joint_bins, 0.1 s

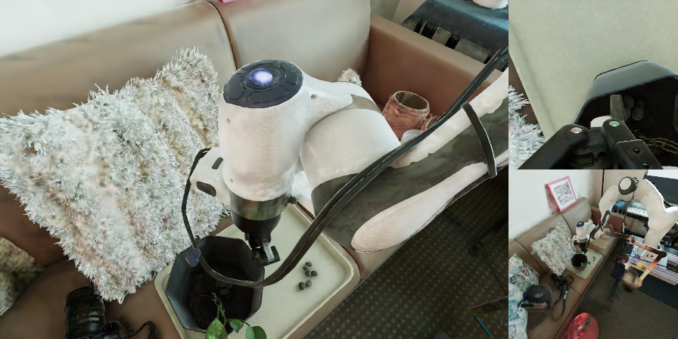R joints -26 64 44 -108 -69 139 -13, 545 201 206, 0 0 -100, -96 29 0, 38. Camera 381 338 697, 49 -39 -78, -60 -80 2

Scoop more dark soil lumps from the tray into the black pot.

130 132 116 129 123 138 159 110
